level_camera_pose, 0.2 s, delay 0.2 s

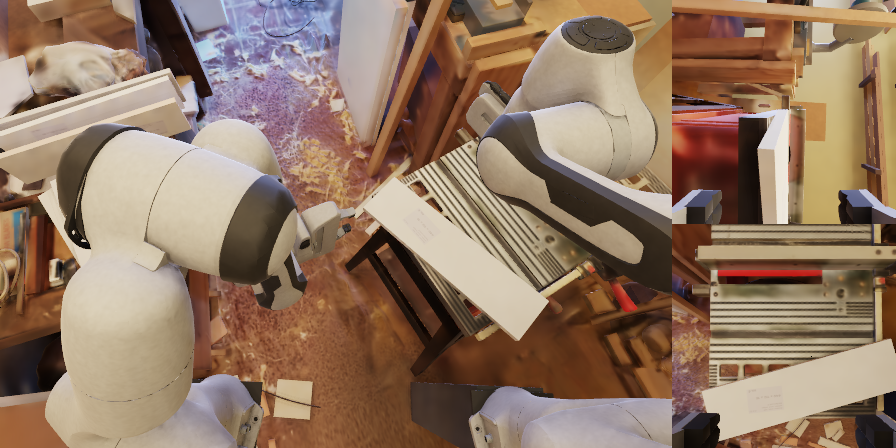R 284 585 336, 4 100 0, 50 -2 -87, 77. L 26 828 337, 88 11 46, 8 -99 8, 65. Camera 852, 0 93 37, 100 0 0
R571646334504600500550498413077 L506707334588511546508401508065

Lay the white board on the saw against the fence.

R572647330501600499551499414078 L506708335588510547507401507068
